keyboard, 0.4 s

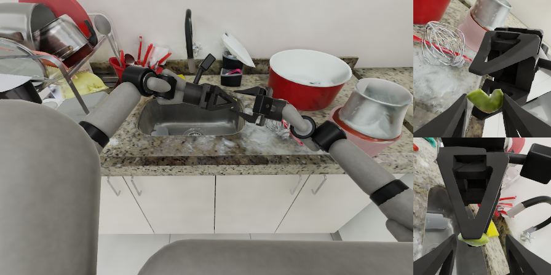R 77 348 480, -90 6 44, 23 -78 58, 50. L 61 348 474, 95 30 3, 20 -55 -81, 35. Base. Camera 532, -1 72 70, 100 2 0

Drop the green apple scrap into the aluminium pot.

R> s2 x18 L> x6
